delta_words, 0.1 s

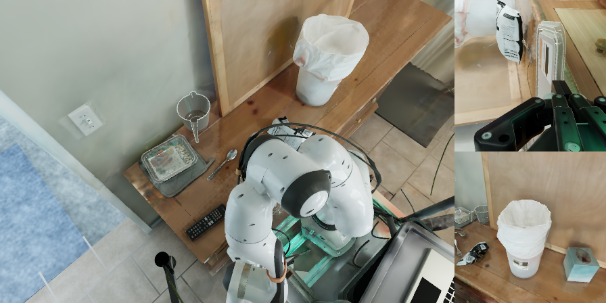R 113 1056 285, 30 18 94, -5 98 -17, 2. Camera 1073, -1 89 45, 100 2 0

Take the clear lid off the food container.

R left 6 down 9 tipaway 1 ccw 1 close 2
